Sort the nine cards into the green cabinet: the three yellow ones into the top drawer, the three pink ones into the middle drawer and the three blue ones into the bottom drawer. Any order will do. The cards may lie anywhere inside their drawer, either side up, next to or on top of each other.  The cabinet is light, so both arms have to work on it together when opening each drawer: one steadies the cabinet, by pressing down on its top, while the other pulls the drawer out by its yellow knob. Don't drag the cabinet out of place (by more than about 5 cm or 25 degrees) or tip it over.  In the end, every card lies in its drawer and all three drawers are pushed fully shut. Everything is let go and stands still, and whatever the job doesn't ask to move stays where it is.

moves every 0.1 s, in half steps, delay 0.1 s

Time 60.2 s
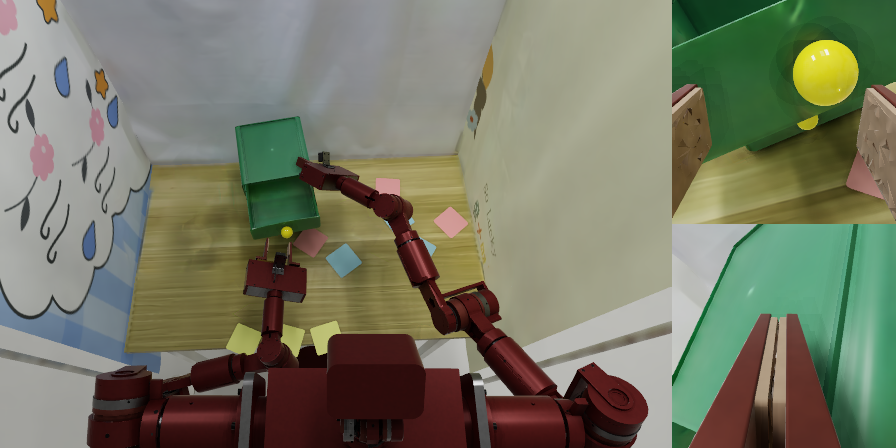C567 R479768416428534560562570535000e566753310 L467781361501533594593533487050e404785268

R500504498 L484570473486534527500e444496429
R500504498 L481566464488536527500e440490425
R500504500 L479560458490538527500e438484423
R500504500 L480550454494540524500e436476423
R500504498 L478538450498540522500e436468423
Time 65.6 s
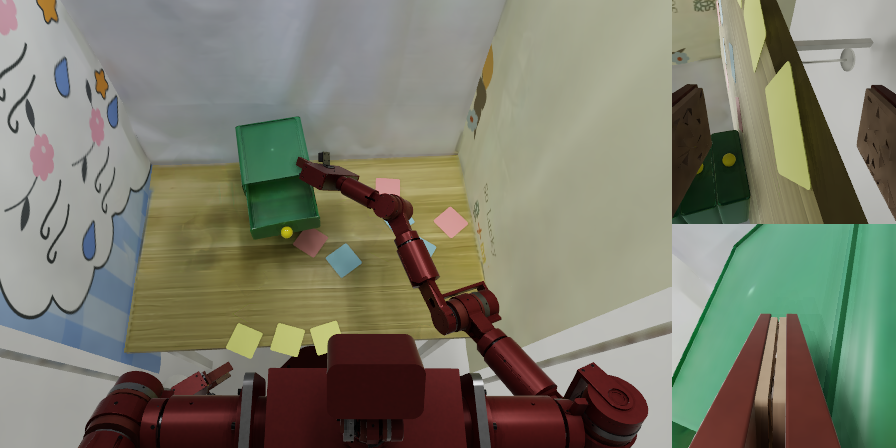C567 R479768416428534560562570535000e566753310 L437822290577527558479596483050e364746206

L545524538520500476500e553588538
L545516538518500477500e551580542
R500504500 L541510535516502481500e545566542
R500504500 L532504527513502485500e535550537
L519500518509500491500e522528524
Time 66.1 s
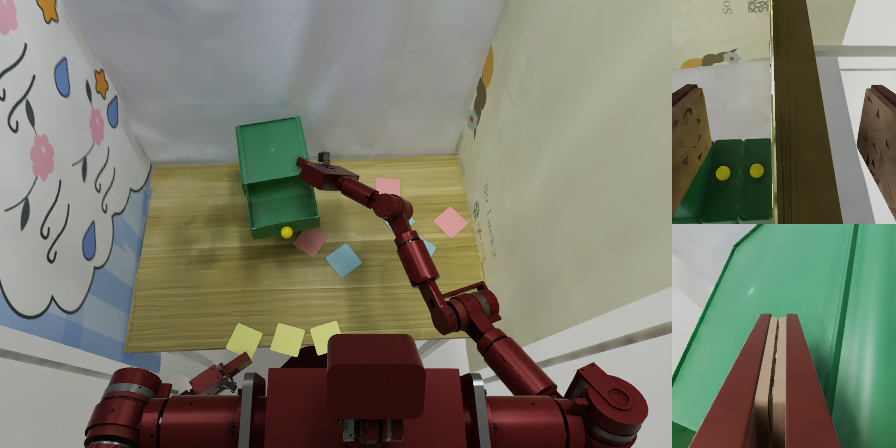C567 R479768416428534560562570535000e566753310 L448826299580503559498600498050e375764214

R500504498 L507500509e509512511
R500504498
R500504498
R500504498
R500504500
R500504500
hold
R500504498
R500504498
L500498498500500500460
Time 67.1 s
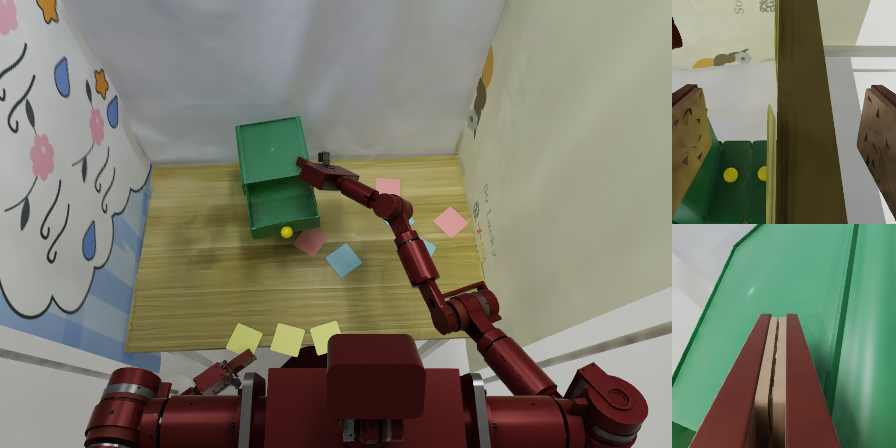C567 R479768416428534560562570535000e566753310 L449826300580501560499600499050e377767216

R500504498 L500500500500500500460
R500504498 L500500500500500500476
R500504500 L500500500500500500486
hold
R500504498
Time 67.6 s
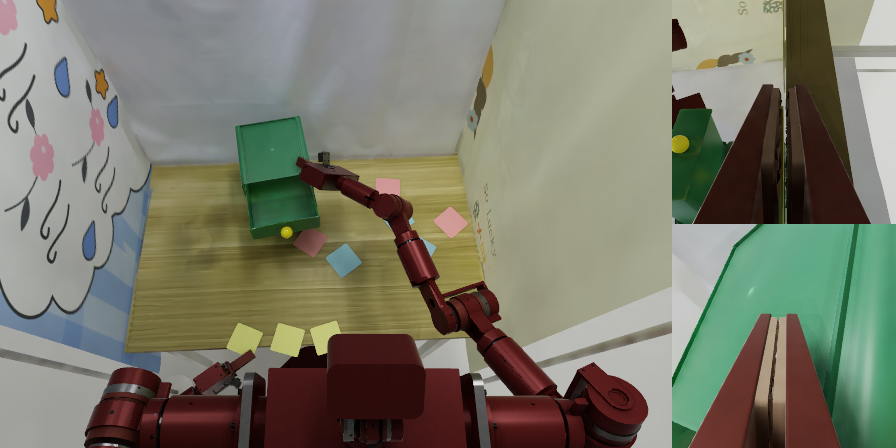C567 R479768417428534560562570535000e566753310 L449825300580500559500600501001e377766215

R500504498
R500504498 L498466496494496500500
R502504500 L498432494486492499500
R500504498 L518428526484490497500
R500504498 L537432559486488495500
R500504500 L540430572488486495500
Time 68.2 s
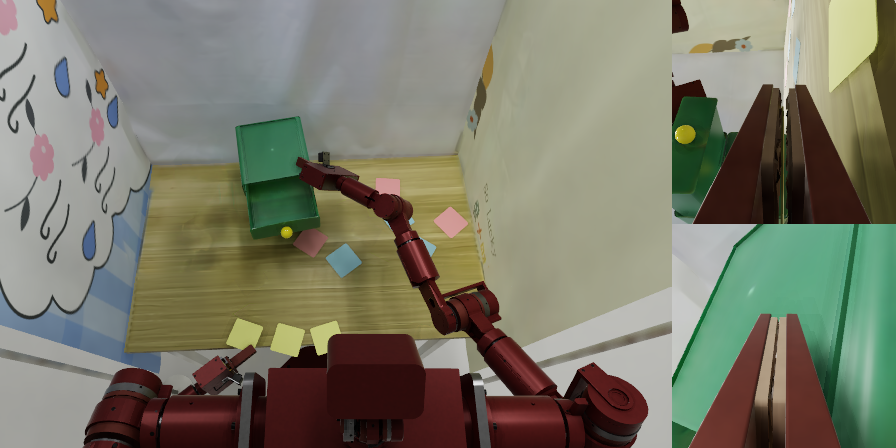C567 R479768416428534560562570535000e566753310 L453811306576505565502599490001e375761210

R500504500 L540430574489488493500
R500504498 L542430574487488493500
L542430574486488495500
R500504498 L542430572489488493500
R500504498 L542430574489486493500
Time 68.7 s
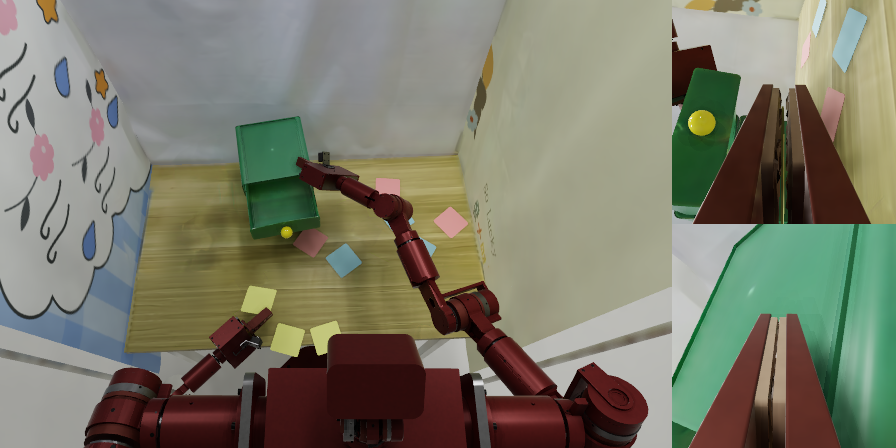C567 R479768416428534560562570535000e566753310 L464792326568510573510597478001e381767213

R500504500 L542428576489488493500
R502504500 L542430576489488493500
R500504498 L542428574489488493500
R500504498 L542426574489488493500
R502504500 L542426576489488493500
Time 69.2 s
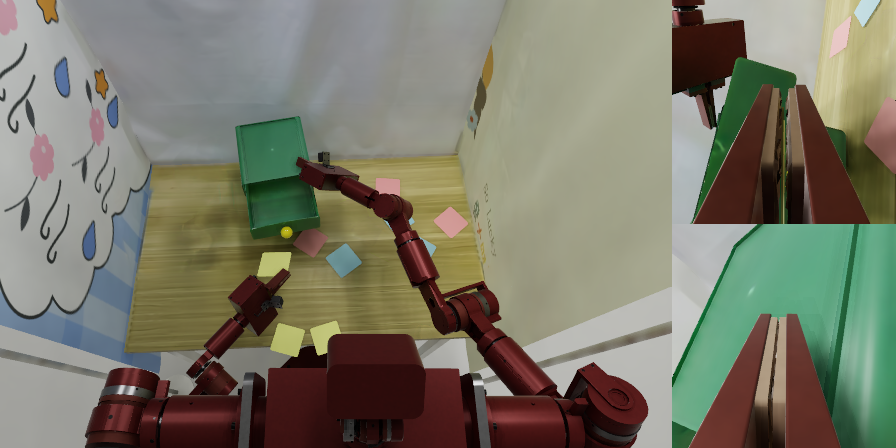C567 R479768416428534560562570535000e566753310 L476774347559515579519593468001e398780230

R500504498 L544426576489488493500
R500504498 L544426574489488493500
L544424574489486493500
R500504498 L525454542494492496500
R500504500 L507484509e498500524
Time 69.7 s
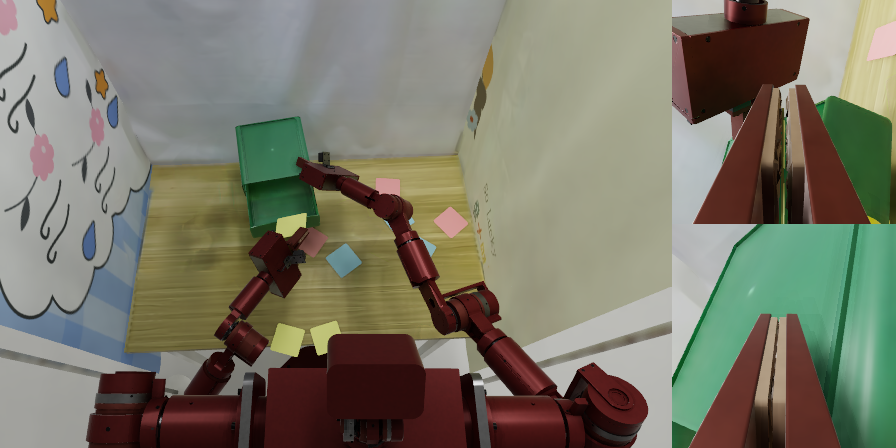C567 R479768416428534560562570535000e566753310 L486756364552519583529588462001e420788254

R500504500 L500500500e485500509
R500504498
R500504498
R500504498
R500504500
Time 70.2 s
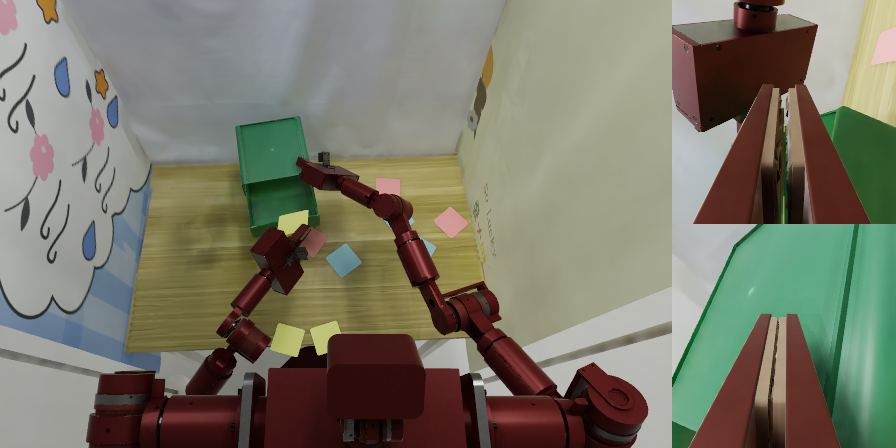C567 R479768416428534560562570535000e566753310 L486757364551520583529587461001e421788257

R500504500
R500504498 L488510523496494500500e509500515
R500504498 L460534575482476501500e536496547
R500504498 L432556615466458497500e566488580
R500504498 L426560618458452493500e579478593
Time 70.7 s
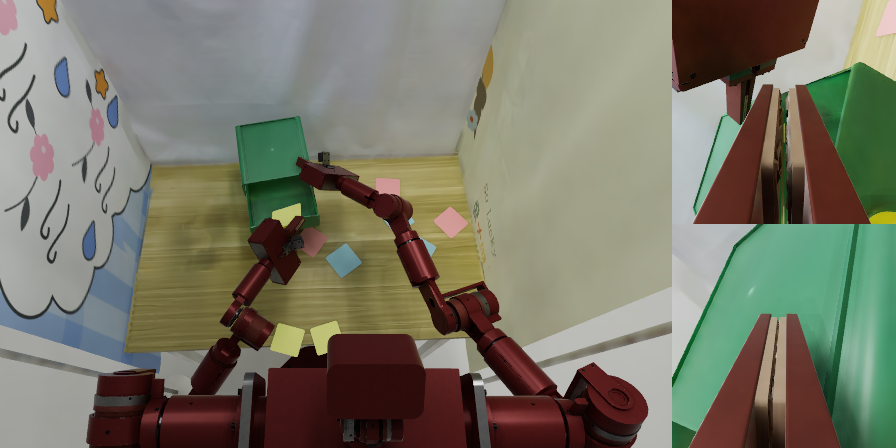C567 R479768416428534560562570535000e566753310 L477765379536533587537581455001e426787264

R500504498 L443552590461458491500e573472584
L470530550474474494500e550478554
R500504500 L493508517490490497500e520490522
R500504500
R500504498
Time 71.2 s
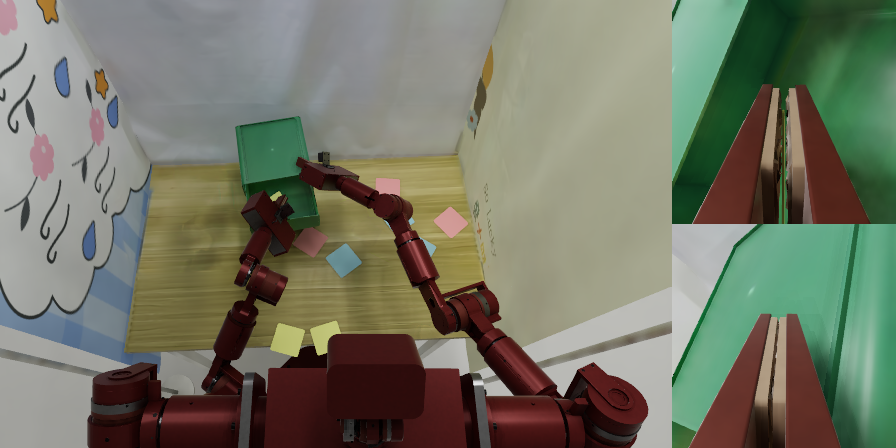C567 R479768416428534560562570535000e566753310 L469772391519549585551569449001e438783277

R500504498
R500504498
R500504498
hold
R500504500
hold
R500504498 L498500500500500500530
L500500500500500500530
R500504498 L500500500500500500509
R500504500
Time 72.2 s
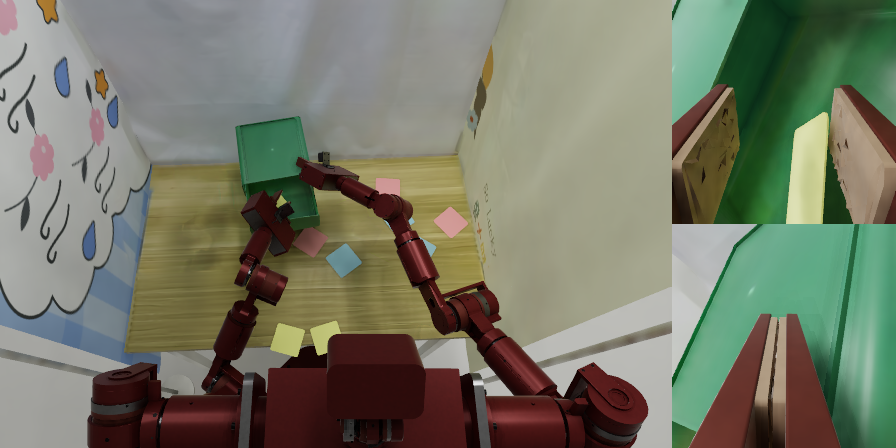C567 R479768416428534560562570535000e566753310 L469772391519549585551569449030e438783277

R500504500
hold
R502504498 L491474461
R500504498 L482446424
R500504498 L491446435503514506520e451506510
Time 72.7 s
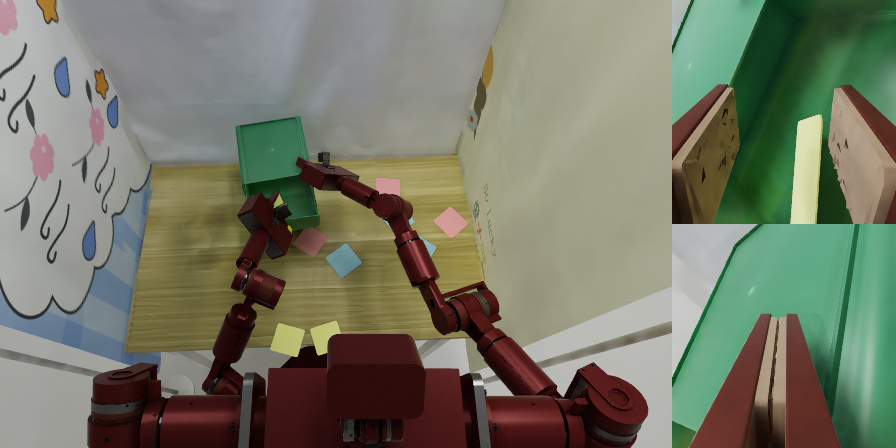C567 R479768416428534560562570535000e566753310 L467766383519549585551569449030e436783277

R502504500 L504450454509528515520e417506537
R500504500 L503450462513530517500
L503448462513530515500
R500504498 L502472478505516508500e464494525
R500504498 L498494496e481496512
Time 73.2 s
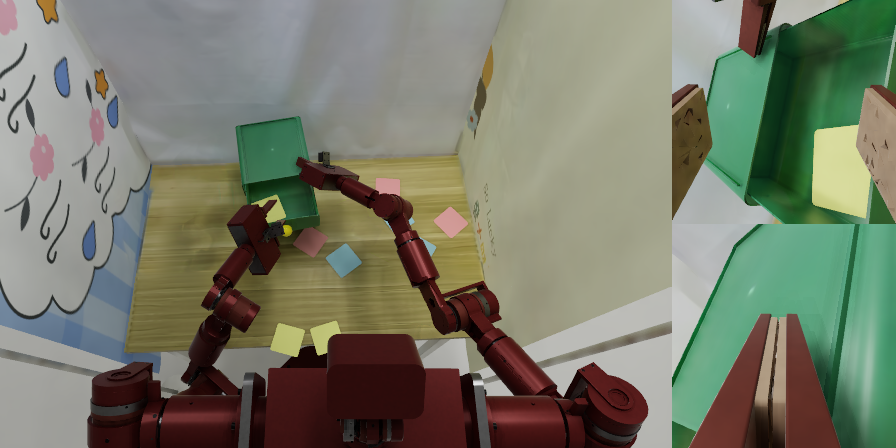C567 R479768417428534560562570535000e566753310 L468754373534545583530578445050e425783282

R500504500
R500504498
R500504498
R500504500
hold
R500504498
R502504498
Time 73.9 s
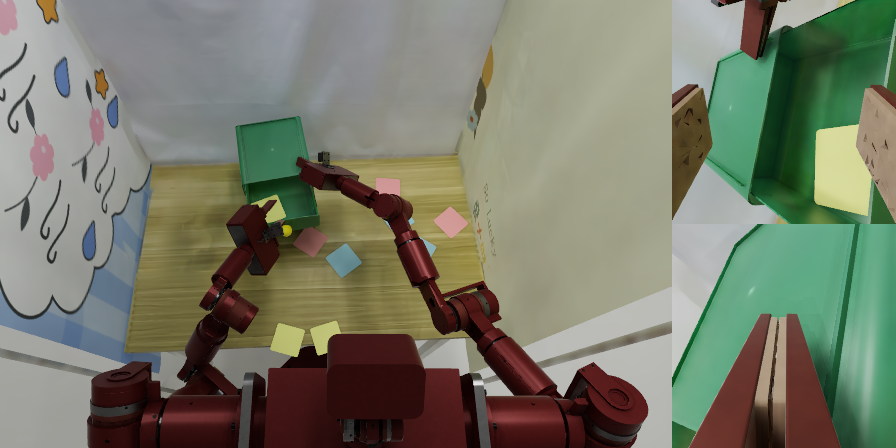C567 R479768417428534560562570535000e566752310 L468754373533545583530578445050e423783282

R502504498 L500504500e498502496
R500504498 L500516498502504504500e491506483
R500504500 L501534492501508508500e483512466
R500504500 L501552486501510510500e474516450
R500504498 L500566478501514512500e467518433
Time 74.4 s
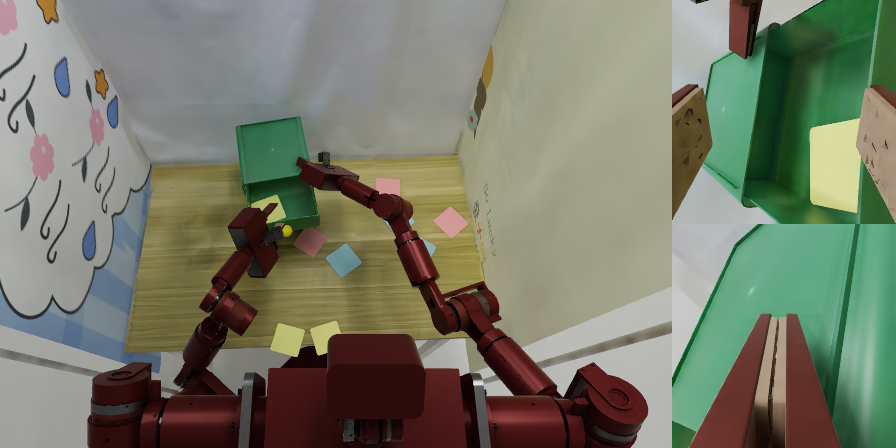C567 R479768416428534560562570535000e566753310 L468760372535545582523581445050e419785275

R500504498 L499578468503518512500e460516419
R500504500 L499588458503520514500e454512404
R500504500 L498596446503520516500e450504398
L497598434503522514500e445496387
R500504498 L497598419503524514500e443486381
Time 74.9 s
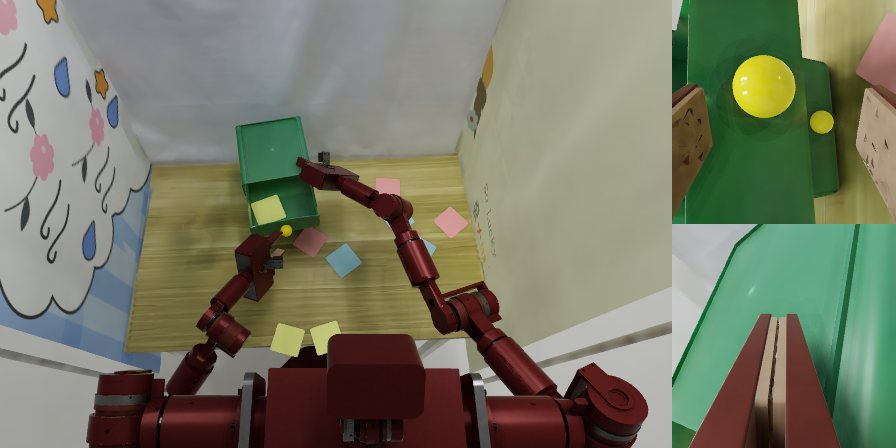C567 R479768417428534560562570535000e566753310 L469783359545548576500585447050e407786251

R500504498 L496594405505524512500e442472379
R500504498 L495590393505526512500e440460379
R500504498 L493582385505526510500e441448385
R500504500 L490570381505524508500e441438393
R500504500 L488556377505522508500e442428401
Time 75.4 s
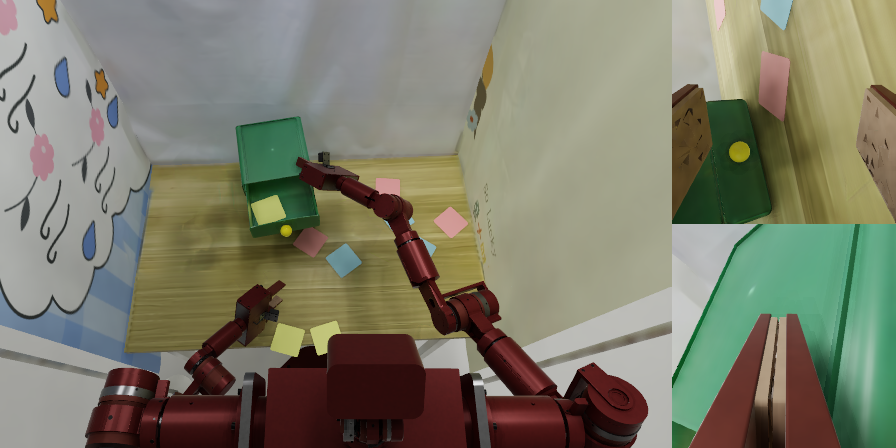C567 R479768416428534560562570535000e566753310 L467805331557549566478587456050e391775221

R502504498 L488544375505520506500e445422411
R500504498 L488532379506518504500e450418424
R500504500 L485520386506516502500e453418436
R500504500 L484510396506514502500e458422450
R500504498 L485504409504512502500e463428461
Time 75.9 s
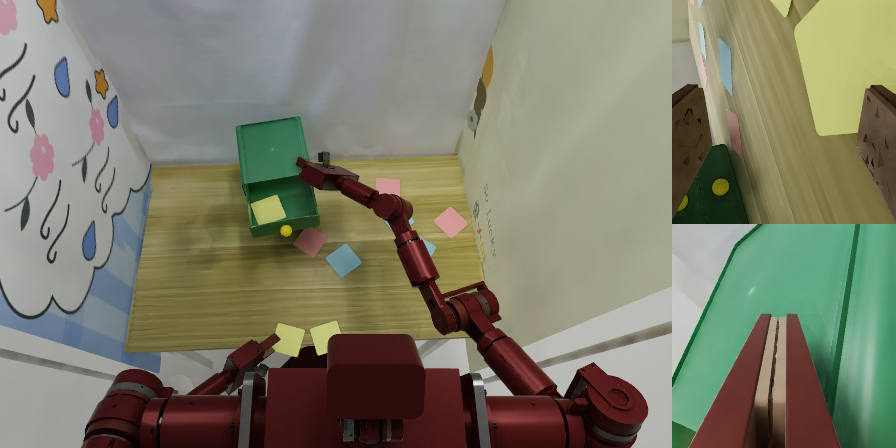C567 R479768417428534560562570535000e566753310 L464813300565547560467588466050e378756201

R502504498 L486500423504510500500e470438471
L489496439502506500500e476450480
L491496457502504500500e485464485
R500504500 L496498476e491480493
L497500490e496492498
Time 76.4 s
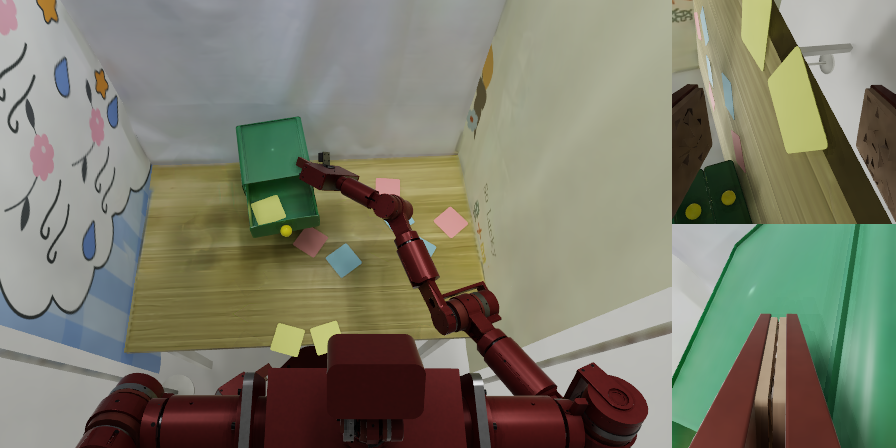C567 R479768416428534560562570535000e566753310 L461812286568546557465589471050e372743195

R500504498 L498500498
R500504498
R500504498
hold
R500504500
R500504500
hold
R500504498
R500504498 L506502502e502506504
R500504498 L517512507504500494500e507522511
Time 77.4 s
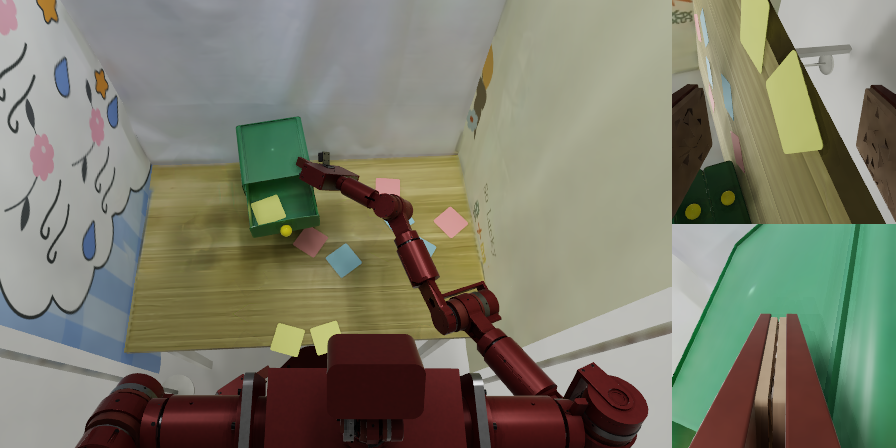C567 R479768416428534560562570535000e566753310 L461812285568546557465589471050e373745196

R500504498 L531524515509498485500e512544521
R500504500 L540532523514498481500e521560532
R500504500 L548534530516498479500e529570540
L549534536518498477500e532576551
R500504498 L545530540520500476500e533574559
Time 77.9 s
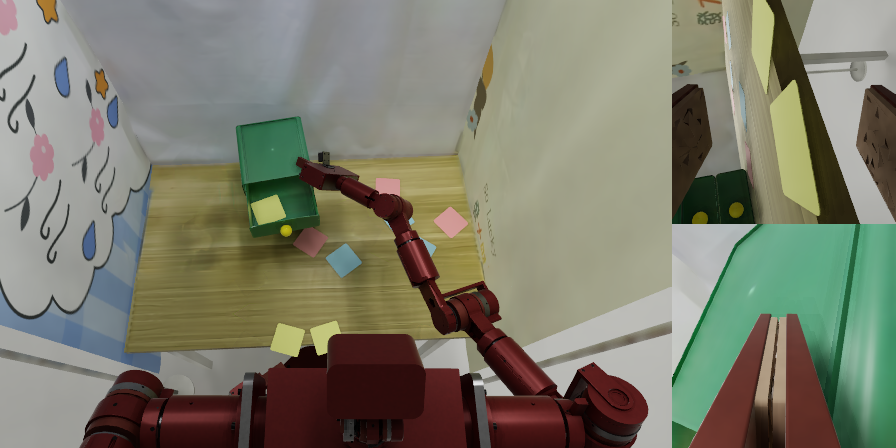C567 R479768417428534560562570535000e566753310 L472821291574526562481597482050e378758205

R500504498 L539524541520500478500e535570563
R500504498 L533518541520502482500e533560565
R500504498 L525512538517502483500e527548560
R500504500 L517506532515502487500e522536548
R500504500 L509502519509500493500e514520527
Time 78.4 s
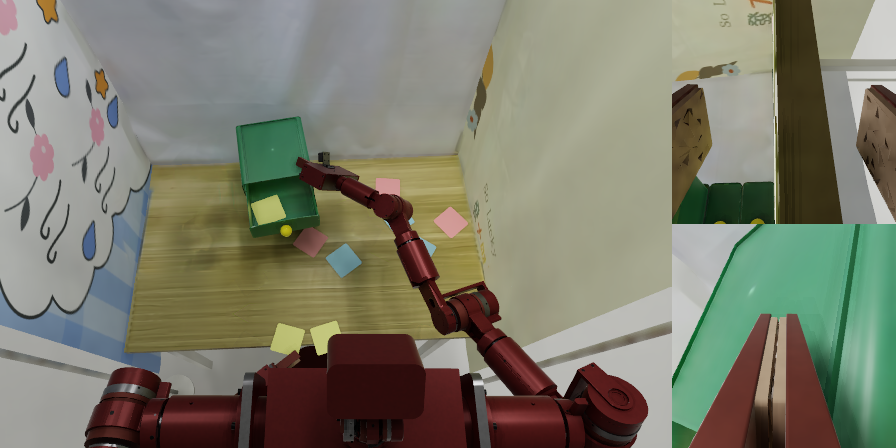C567 R479768416428534560562570535000e566753310 L480826300577502564498600498050e385772218

R500504498 L503500506e503506508
R500504498
R500504498
R500504498
hold
R500504500
R502504500
R502504498
R500504498
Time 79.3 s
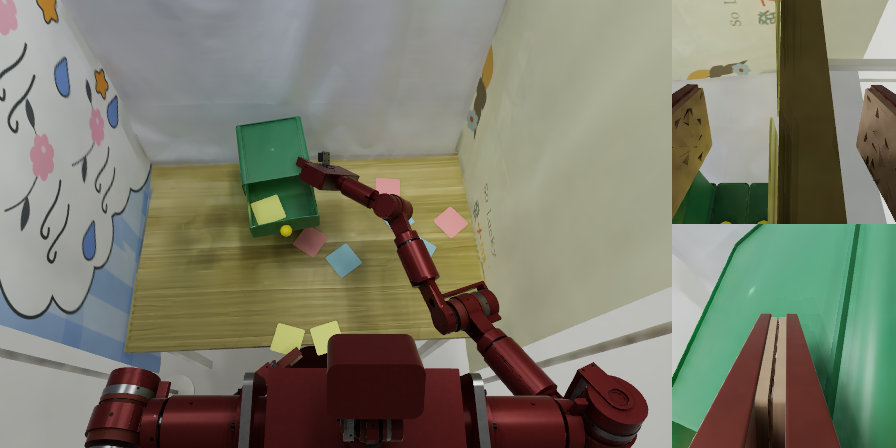C567 R479768416428534560562570535000e566753310 L480826301577500564500600500050e387774221

R500504500
R500504500
R500504498
R500504498
R500504500 L500500502500500502460
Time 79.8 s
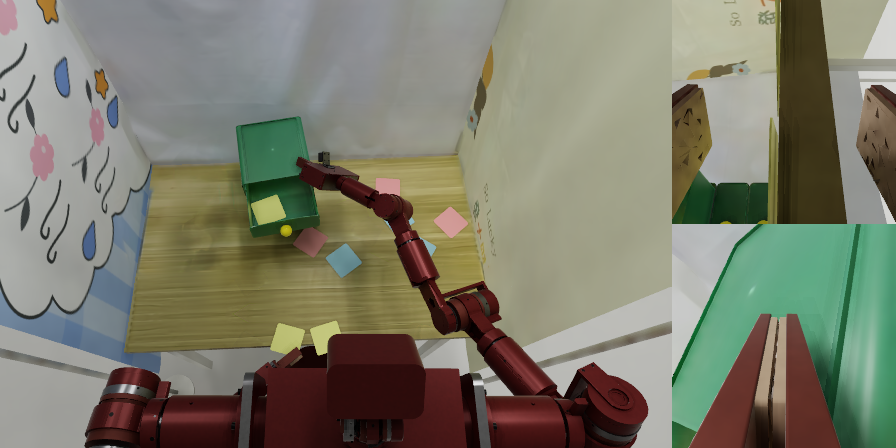C567 R479768416428534560562570535000e566753310 L480826301577500564500600500050e387774221

R500504498 L500500502500500500460
L500500500500500500476
L500500500500500500486
R500504500
R500504500
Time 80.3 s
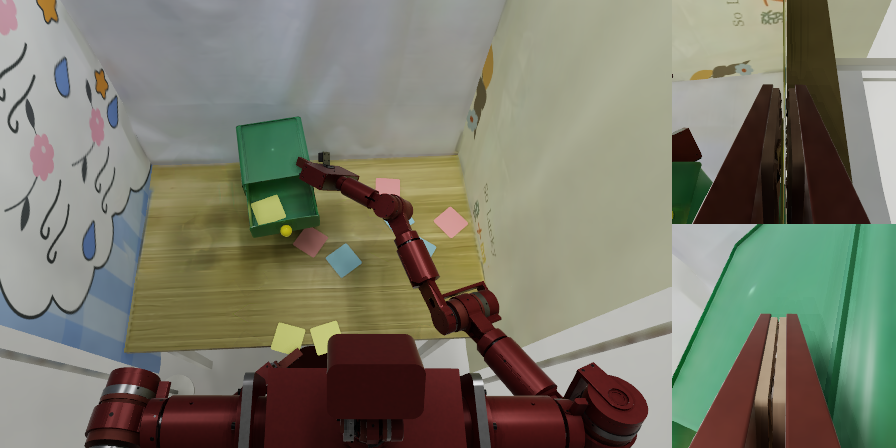C567 R479768416428534560562570535000e566753310 L481825301577500564500600501001e386773220

hold
R500504498 L498466498494496500500
R500504498 L498430494486490499500
R500504498 L502426526486490497500
R500504500 L503430560490492497500
R500504500 L504428575492492499500
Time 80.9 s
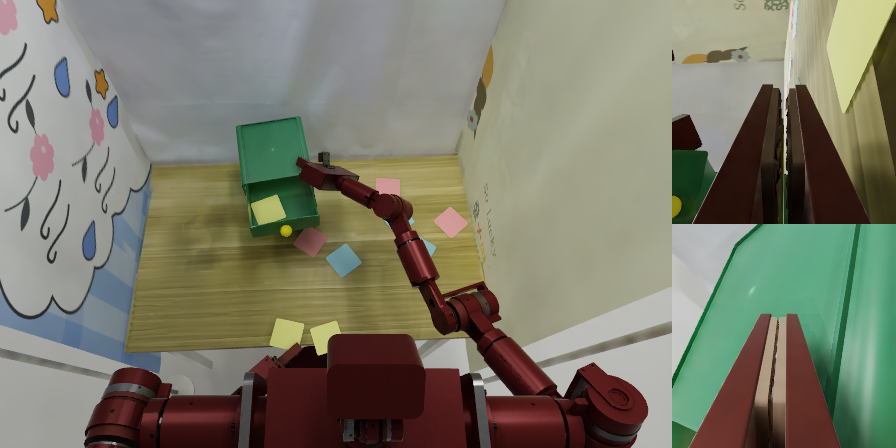C567 R479768416428534560562570535000e566753310 L481811308573505569501600491001e386770214

R500504498 L506428575492492497500
R502504498 L506426575492492497500
R502504498 L504426575490494497500
R500504498 L504426575490494497500
R500504500 L504426577492492497500
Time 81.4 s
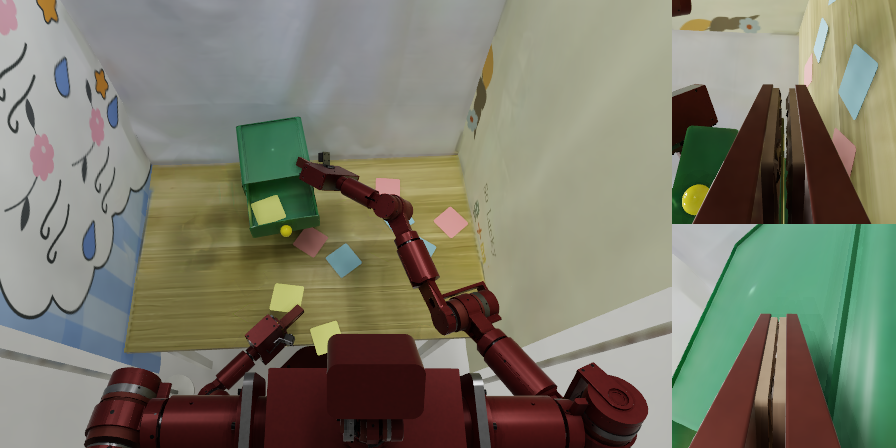C567 R479768416428534560562570535000e566753310 L482791328568511573504598481001e395775216

L506424577492492497500
L506424577492492497500
R500504498 L506424577492492497500
R500504498 L506424575492492497500
R500504500 L506422577494492498500
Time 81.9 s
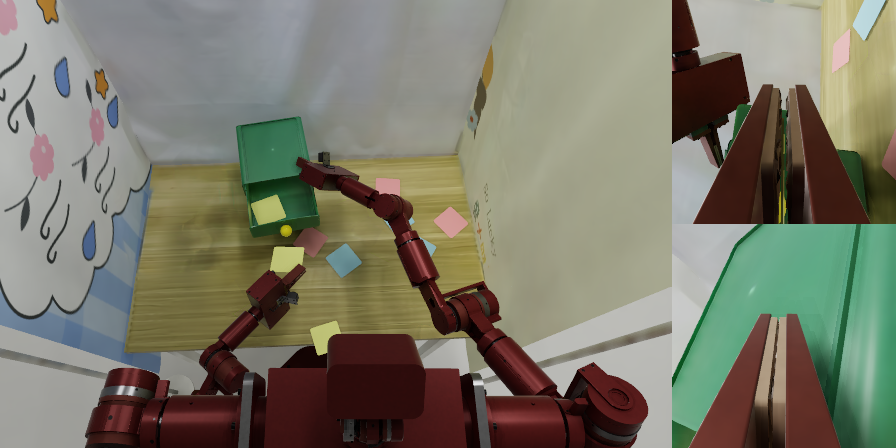C567 R479768416428534560562570535000e566753310 L484772349562516576509596472001e414784231

R500504500 L506422577494494500500e550524620
R500504498 L506422577492494499500e535516637
R500504498 L504420579494492500500
R500504498 L502452544
L503484510e494500524
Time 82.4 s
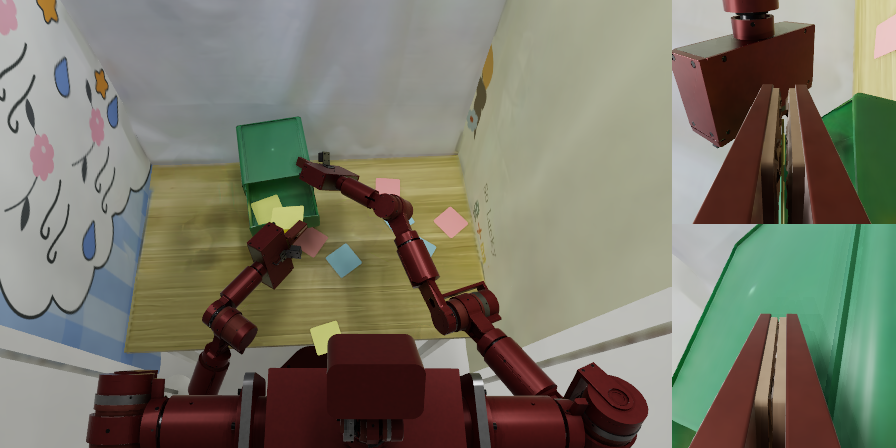C567 R479768416428534560562570535000e566753310 L485753367558520579512594468001e426788257

R500504500 Le487500507
R500504500
hold
R500504498
R500504498
R500504498
R500504498 L499508510494498500500e501500508
R500504498 L495528532484492497500e512496529
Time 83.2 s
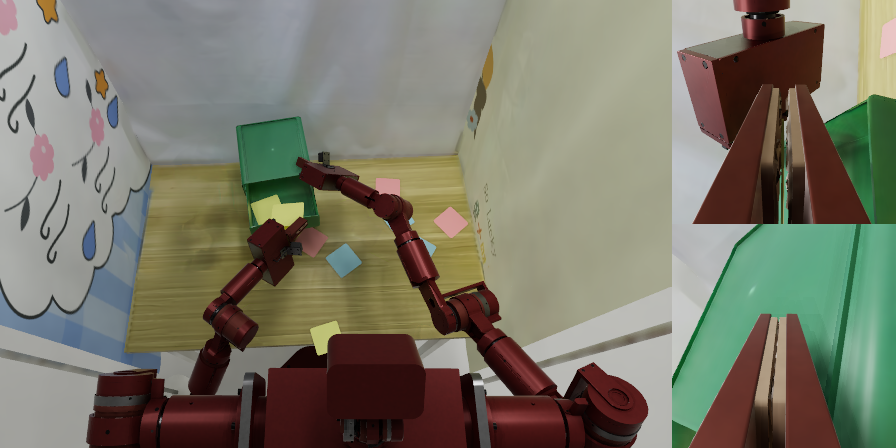C567 R479768416428534560562570535000e566753310 L485754368557522579512593465001e427787262

L491548557472484496500e522492550
R500504500 L486560575460476497500e532486573
R500504500 L482560579456470494500e538478581
L482552573458468493500e538474577
R500504498 L483542559464470495500e535472569
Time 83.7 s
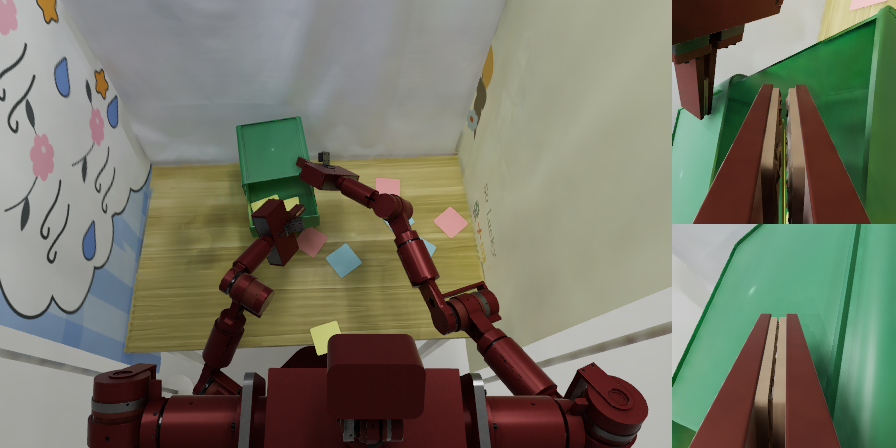C567 R479768416428534560562570535000e566753310 L480771386540548578529574439001e434784277

R500504498 L484528543472474496500e526476554
R500504498 L490512525484484497500e515484533
L497502508494494498500e507494513
R500504500
hold
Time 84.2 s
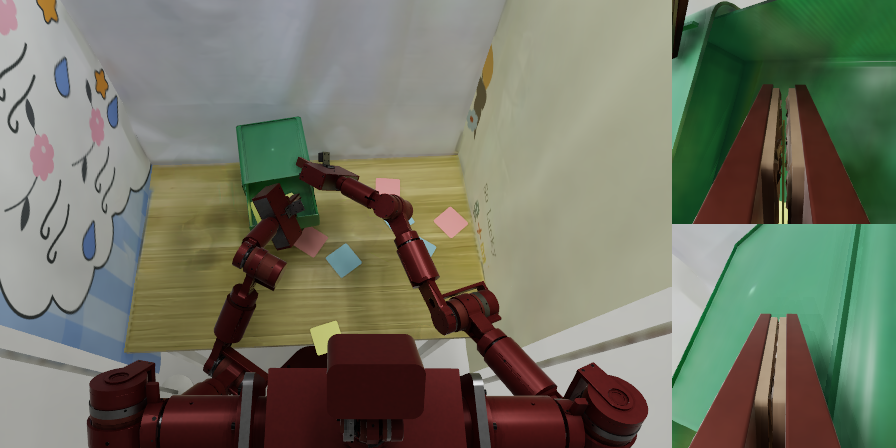C567 R479768416428534560562570535000e566753310 L478774393531557576539565435001e438779286

R500504498
R502504498
hold
R500504500
R500504500
R500504498
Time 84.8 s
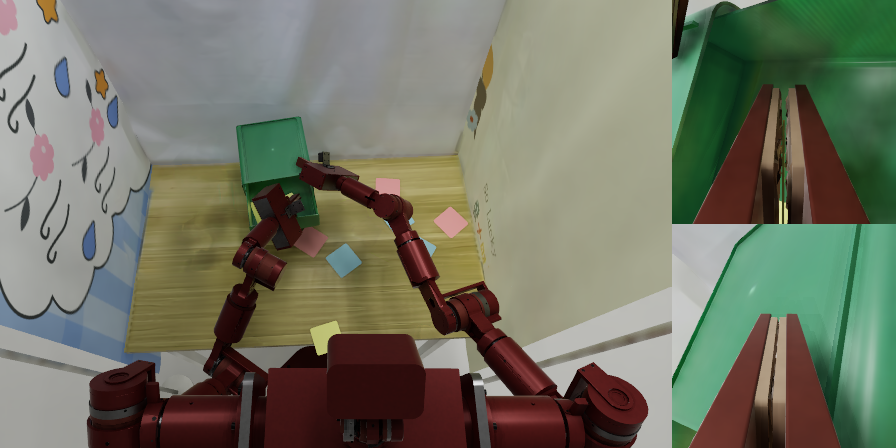C567 R479768416428534560562570535000e566753310 L478773393531557576539565435001e438779286

R500504498 L500500500500500500530
R500504500 L500500500500500500530
R500504500 L500500500500500502509
hold
R500504498
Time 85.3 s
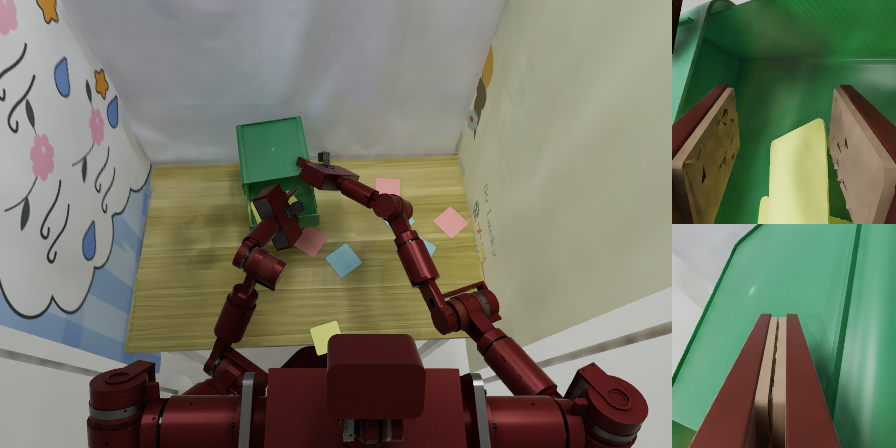C567 R479768417428534560562570535000e566753310 L478774392531558575539565434030e439779286

R500504498
R500504498 L485470467
R500504498 L471438433
R500504498 L488436427508514505520e455506508
R500504500 L508442430513526509520e430506518
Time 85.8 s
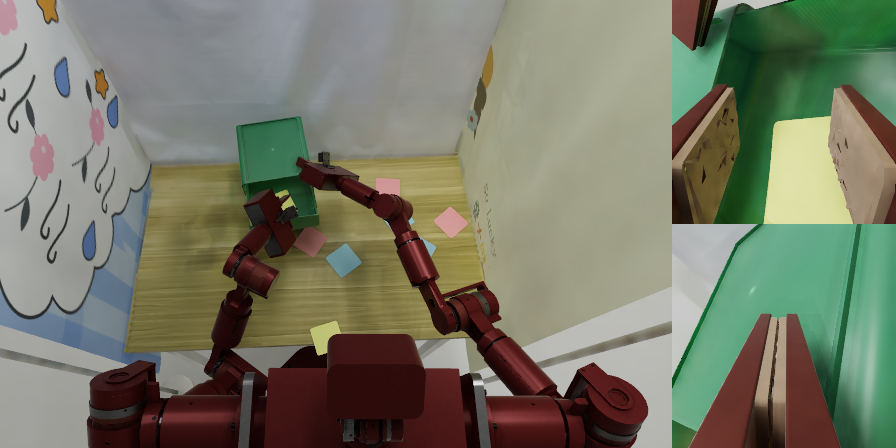C567 R479768416428534560562570535000e566753310 L476763381534556575535567434046e437780286

R500504500 L508446430515528513500
R500504498 L510444431515530511500
R502504498 L507468462508516505500e472496518
R502504498 L500494494e481496512
R500504498
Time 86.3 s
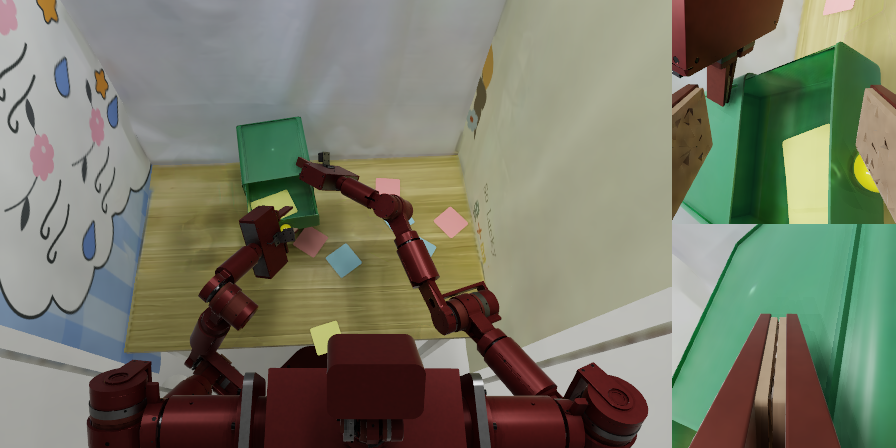C567 R479768416428534560562570535000e566753310 L477754368543553573519574436050e427780289

R500504500
R500504500
R500504498
R500504498
R500504500
R500504500 L500504500e498502498
L498514500502502502500e491506487
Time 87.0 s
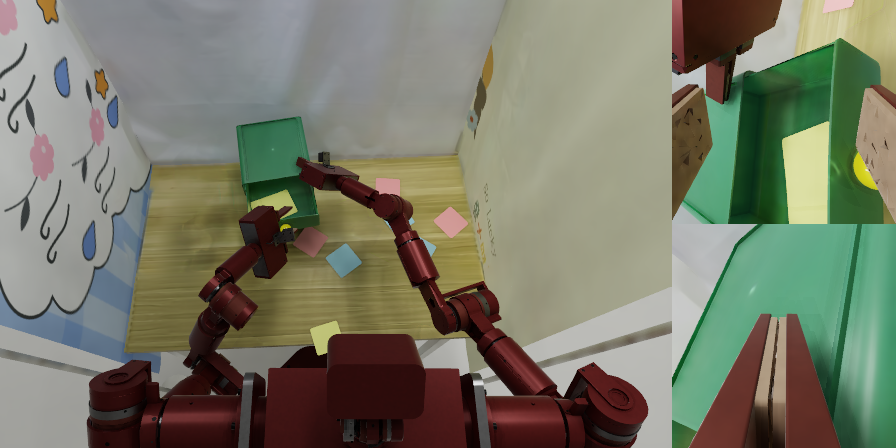C567 R479768416428534560562570535000e566753310 L477754369544552573519574436050e425781288

R500504498 L494526500504502504500e482512474
R500504498 L492540497503502506500e475518460
R500504498 L490554495505506508500e468522445
R500504498 L489564489507506511500e460524430
R500504498 L488574481507508511500e454522420
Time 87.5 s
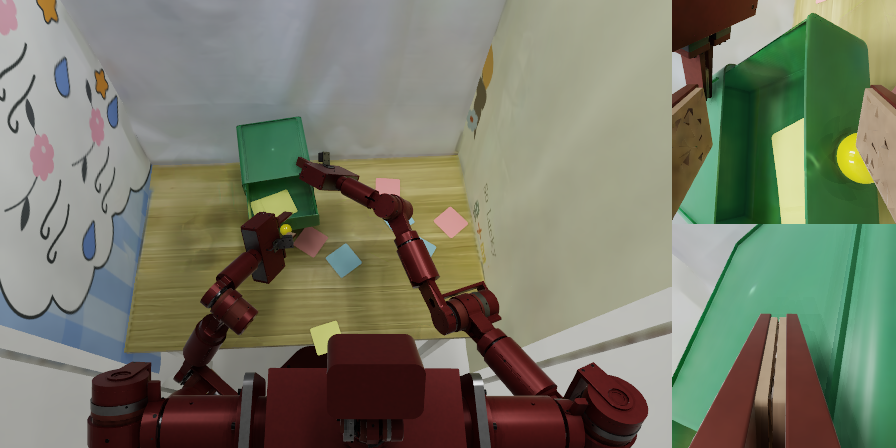C567 R479768416428534560562570535000e566753310 L475765368543551575511579440050e418784277

L488582473509510513500e449518410
R500504500 L489586461509512515500e446510403
L492588447509516517500e444502397
L493590433509518515500e443494391
R500504498 L499588420509522515500e439482389
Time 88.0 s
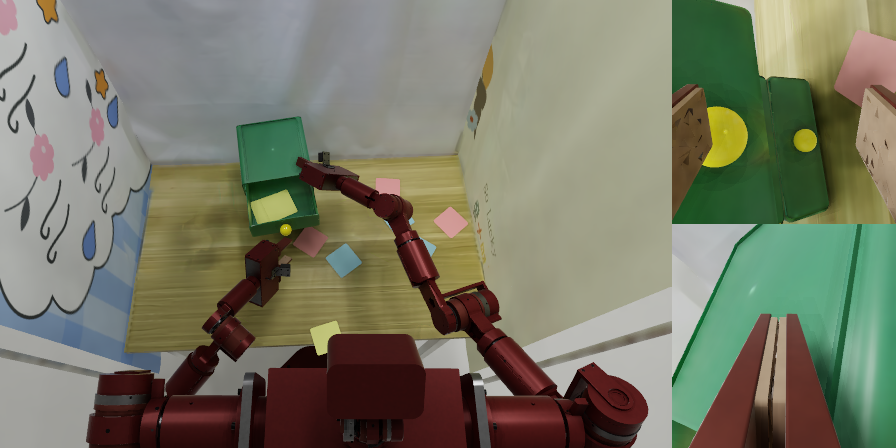C567 R479768416428534560562570535000e566753310 L473787356547550573492585448050e404786251

R500504498 L501584408509524515500e441472393
R500504498 L504576396509526513500e440462395
L509566384509526511500e442454401
R500504500 L512556377507526507500e445446409
R500504500 L512546375506528504500e448442420
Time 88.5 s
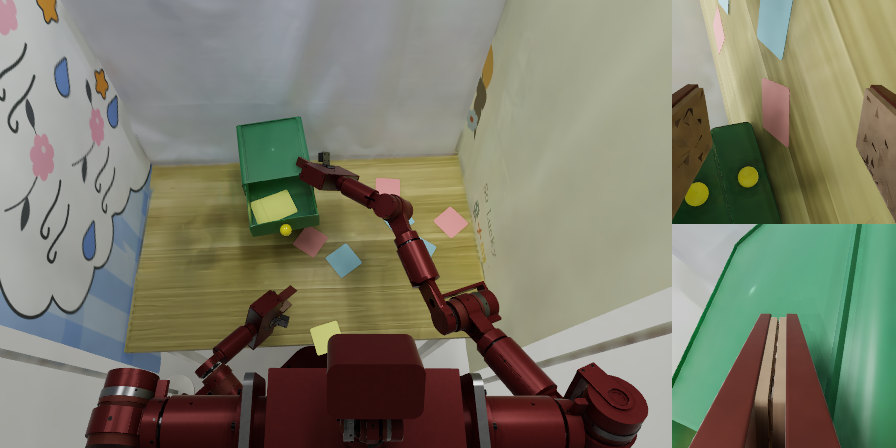C567 R479768416428534560562570535000e566753310 L475806328559548565471587461050e389776225

R500504498 L514534377506528502500e454442430
R500504498 L514524381504524500500e459442440
R500504498 L511514389504522498500e462444451
R500504498 L510506402504520498500e467450461
R500504500 L508502420500514498500e476460472
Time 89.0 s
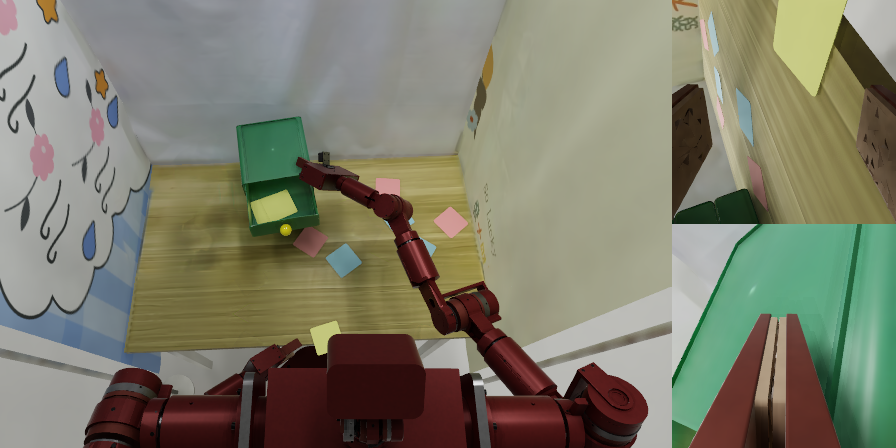C567 R479768416428534560562570535000e566753310 L479811297572545553463589474050e378763210

L505500442500510498500e484470481
R500504498 L503500466502506498500e489482489
R500504498 L501500488e496494498
R502504500
R502504500
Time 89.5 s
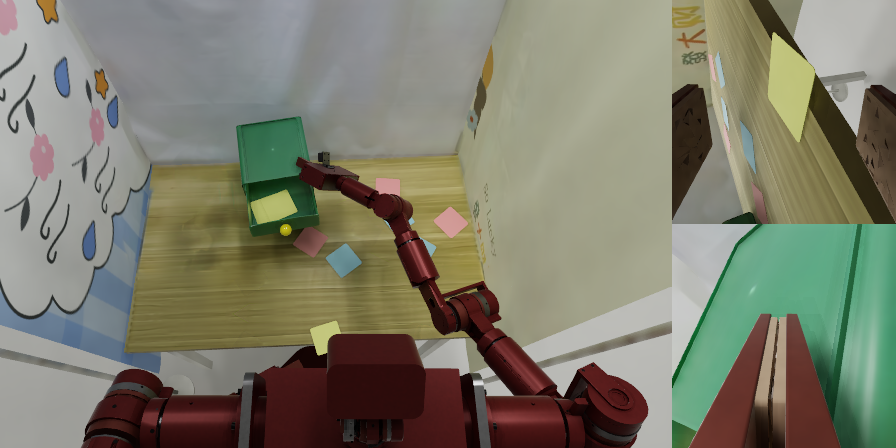C567 R479768416428534560562570535000e566753310 L480811289575544549463590476050e375758206

R500504498
R500504498
hold
R500504498
R500504498
R500504500
L504502500e502504502
L516512503502502494500e511514507
R500504498 L529524508507502489500e523528512
R500504498 L541532515507502485500e535538517
R500504500 L547536520512502481500e540546527
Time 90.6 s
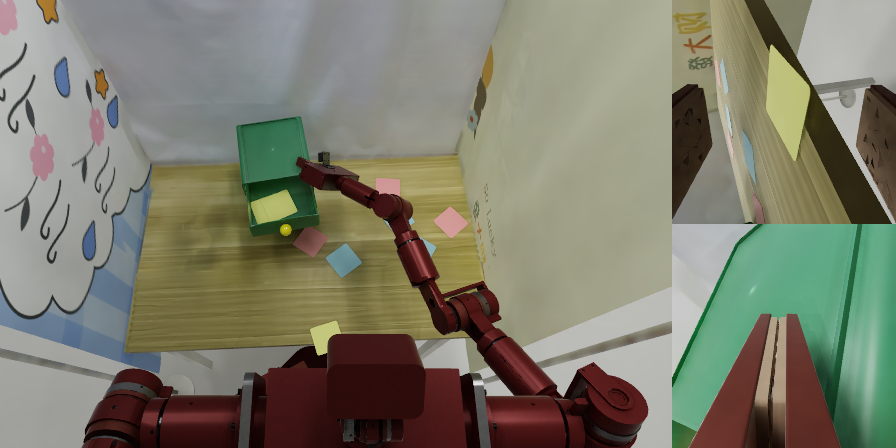C567 R479768416428534560562570535000e566753310 L485817290579537549469593480050e380763209

R500504500 L548534526514502479500e548548530
R502504498 L548530532512500477500e553550534
R500504498 L543526534516500477500e555548539
R500504498 L535520533514498477500e551542540
L529512532514496479500e547536540
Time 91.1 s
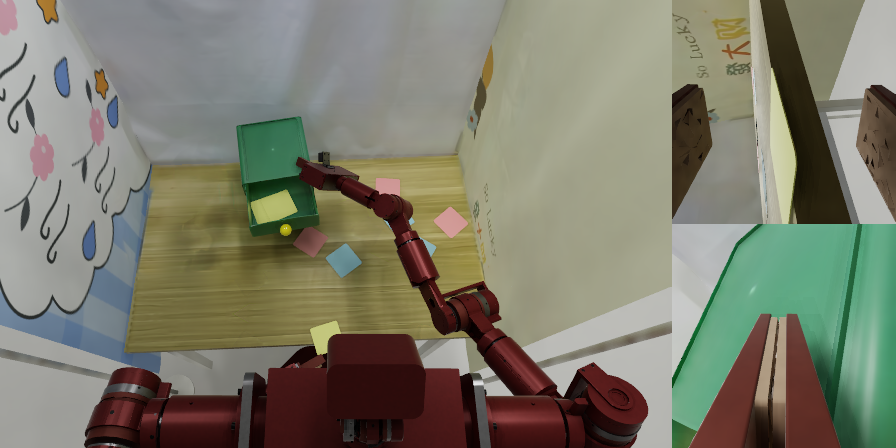C567 R479768416428534560562570535000e566753310 L497825297584513552489599493050e392774217

R500504498 L522506530511496483500e541528535
R500504500 L514504523509498487500e532520527
R500504500 L509502513507498493500e519512518
R500504498 L503500506e505504506
R500504498
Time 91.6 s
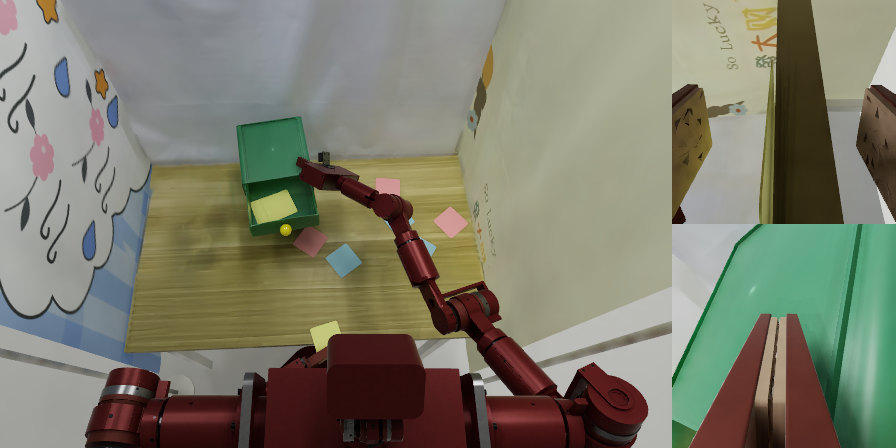C567 R479768416428534560562570535000e566753310 L500826302584501555499600500050e399780223

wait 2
R500504500
hold
R500504498
R500504498
R500504498
R500504498 L500500500500500500460
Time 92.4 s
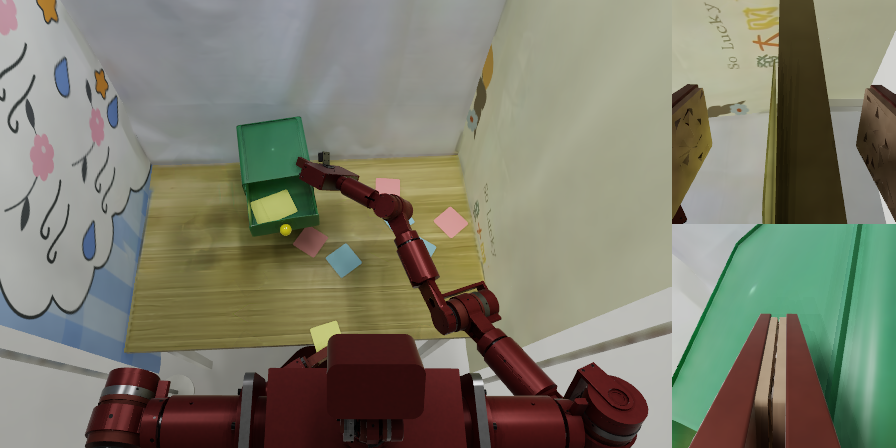C567 R479768416428534560562570535000e566753310 L501826302584501555499600500050e400780224

R500504498 L500500500500500500460
L500500500500500500476
R500504500 L500500500500500500486
R500504500
R500504498
